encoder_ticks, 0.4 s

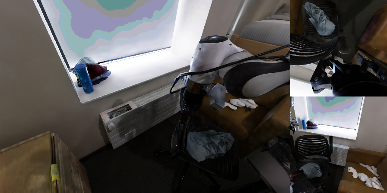R joints 45 40 21 -84 -16 120 21, 336 626 137, -2 -2 -100, -74 68 0, 88. Camera 25 890 570, 74 -15 -66, -18 -98 2
2561,2502,2292,1095,1871,3413,2286,88

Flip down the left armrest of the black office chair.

2564,2529,2284,1080,1860,3456,2292,88
